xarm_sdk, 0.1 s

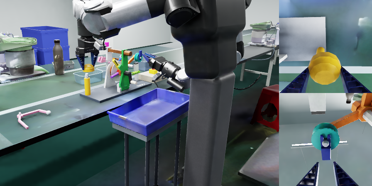R 425 -116 186, 96 4 27, -5 100 0, 28. L 461 258 169, -1 -1 -100, -3 100 -1, 56. Camera -569 1004 473, 64 -69 -33, -73 -68 1
right.set_servo_cartesian([425.1, -115.9, 186.2, 0.7, 74.1, 3.4])
right.set_gripper_position(227)
left.set_servo_cartesian([461.4, 258.3, 169.2, -179.6, -0.3, -178.5])
left.set_gripper_position(459)

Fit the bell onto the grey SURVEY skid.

right.set_servo_cartesian([425.2, -115.9, 186.4, 0.6, 74.0, 3.3])
right.set_gripper_position(229)
left.set_servo_cartesian([490.4, 247.3, 158.1, -179.4, -0.3, -178.4])
left.set_gripper_position(127)
